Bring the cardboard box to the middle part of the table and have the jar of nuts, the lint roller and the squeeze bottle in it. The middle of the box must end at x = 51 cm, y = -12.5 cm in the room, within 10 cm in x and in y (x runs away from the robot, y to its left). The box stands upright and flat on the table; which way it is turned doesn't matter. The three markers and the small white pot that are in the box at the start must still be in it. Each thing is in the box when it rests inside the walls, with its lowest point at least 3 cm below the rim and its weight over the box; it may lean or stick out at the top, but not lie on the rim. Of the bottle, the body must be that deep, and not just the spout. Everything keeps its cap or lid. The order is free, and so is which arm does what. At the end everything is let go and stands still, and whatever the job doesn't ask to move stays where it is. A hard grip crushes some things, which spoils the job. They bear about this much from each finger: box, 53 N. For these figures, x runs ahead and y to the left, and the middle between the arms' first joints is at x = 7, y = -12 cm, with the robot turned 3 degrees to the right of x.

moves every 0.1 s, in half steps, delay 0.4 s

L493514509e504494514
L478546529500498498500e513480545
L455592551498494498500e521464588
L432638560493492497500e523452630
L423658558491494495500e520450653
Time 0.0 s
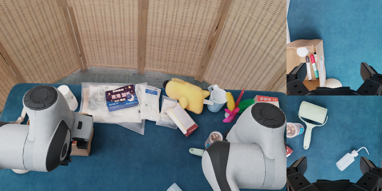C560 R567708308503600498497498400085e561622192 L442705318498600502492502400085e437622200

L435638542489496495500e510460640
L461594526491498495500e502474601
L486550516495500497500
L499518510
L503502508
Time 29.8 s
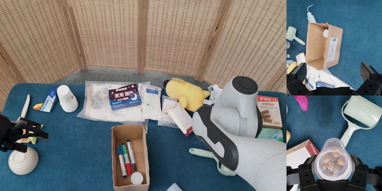C560 R565732345499600502513502401053e563615238 L422686313556583497419554478085e421623201

R423438455498508498490
R457462470498508498490
R488484486496506499490
R503498493496508499490
R505502495494506499490
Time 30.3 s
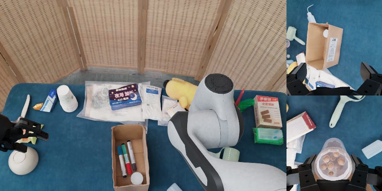C560 R543717336499600501514502401053e560614224 L422686313556583497419554478085e421623201

R503502495496506499490
R504500499496506499490
hold
hold
R499498506
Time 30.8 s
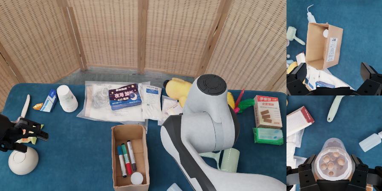C560 R539713333500600501512501401053e559614220 L422686313556583497419554478085e421623201

R499498506
R499498506
R499498504
hold
hold
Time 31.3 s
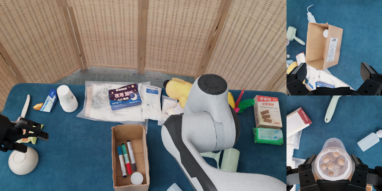C560 R539714332500600500510500400053e559614220 L422686313556583497419554478085e421623201

hold
hold
hold
hold
hold
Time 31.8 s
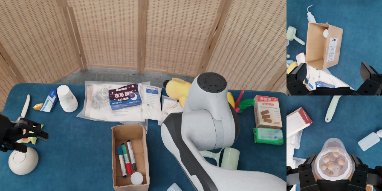C560 R539713333500600500510500401053e559614221 L422686313556583497419554478085e421623201

hold
R471500494496500501490
R442500488492500501490
R415500484490500501490
R426500491492500501490
R420502489490500503490
R416502490488500504490
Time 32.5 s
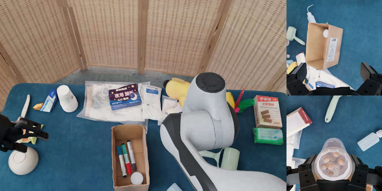C560 R538713332500600499510499401053e559614221 L422686313556583497419554478085e421623201

R403502488485500506490
R422502491489502506490
R418502490487502506490
R413502488487502506490
R401500486485502506490
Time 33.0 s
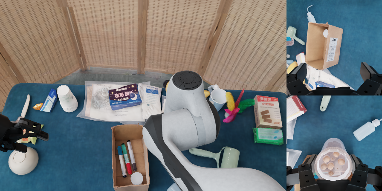C560 R525713329502600494511494401053e558614224 L422686313556583497419554478085e421623201

R420500489489502506490
R413500488487502506490
R411502487487502506490
R399500484485502506490
R418500490487500508490
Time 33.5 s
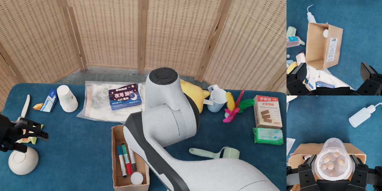C560 R511713327502599488511487401053e556614230 L422686313556583497419554478085e421623201

R413502488485500508490
R411504487485502506490
R399504484483502507490
R406530477485502506490
R419554473487502506490
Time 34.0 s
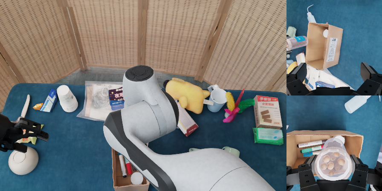C560 R497713324502598482511482402053e554615237 L422686313556583497419554478085e421623201

R439572470489502506490
R458586474493502507490
R469594478497502508490
R480600475499502508490
R487574478501504508490
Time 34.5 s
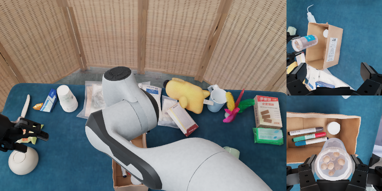C560 R484718320503596474511474404053e550617246 L422686313556583497419554478085e421623201

R490574475501504508490
R492576473503504508490
R493588469503504508490
R497598462503502508490
R500602460503502508490
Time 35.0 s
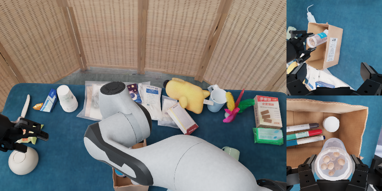C560 R481733316503596471512471405053e548619252 L422686313556583497419554478085e421623201

R500592462503502508490
R500580474503502506490
R498568486503502506490
R495548497505502505490
R495538497503502506490
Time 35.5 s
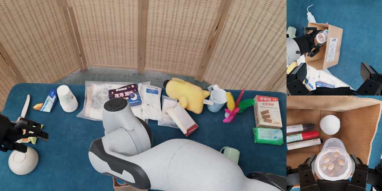C560 R482749311502596471512471405053e546621256 L422686313556583497419554478085e421623201

R497526496505502503514
R497518496505502503512
R500512498505502503512
R500510498505502503506
R500510498505502503500
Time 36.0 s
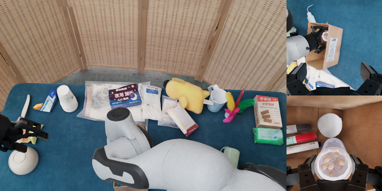C560 R482757309501596470512471405053e545623259 L422686313556583497419554478085e421623201

R500510498505502503500
R500508498
R500504498
hold
hold
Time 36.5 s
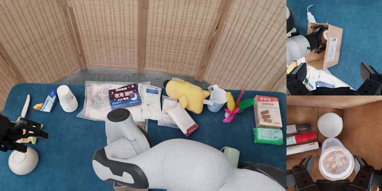C560 R482758309500596471511471405065e545623260 L422686313556583497419554478085e421623201

hold
R500450514500500502507
R502402528500500502507
R518362540500500500511
R537336545496500501506
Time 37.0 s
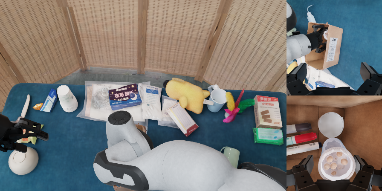C560 R482759309499596472511472405065e545623259 L422686313556583497419554478085e421623201

R557332544496498501510
R573338542494496503506
R556388524494494503507
R536432509492494503500
R513470494490494503500
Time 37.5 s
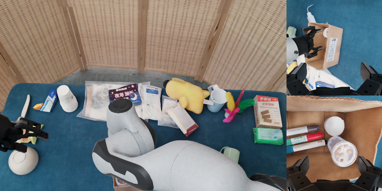C560 R484744315499597475509475404078e548620253 L422686313556583497419554478085e421623201

R502488488490494503500
R499492490490494503500
R499492490490492503500
R499492494492494503500
R498492500494496503500
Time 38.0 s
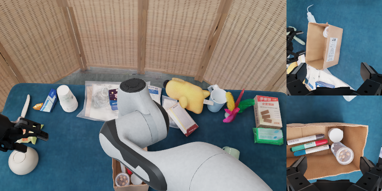C560 R492727321499597476508477403085e552616244 L422686313556583497419554478085e421623201

R499494504
R499498504
R496502503
R496504501
R498504498
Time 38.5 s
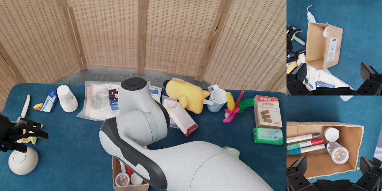C560 R492726319499596473511473404085e552616244 L422686313556583497419554478085e421623201

hold
hold
hold
hold
hold
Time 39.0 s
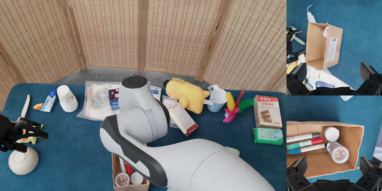C560 R492726319498596472512472405085e552617245 L422686313556583497419554478085e421623201

hold
R518506510503504495500e502500502
R563524533508512485500e505502509
R630548562514524470500e511504519
R702574586519536453500e516506530
R758594594524544444500e524508539
R696578567520534459500e519506532
R701578552520532459500e521506531
R704572539524530456500e522506527
R715568532525528452500e524506525
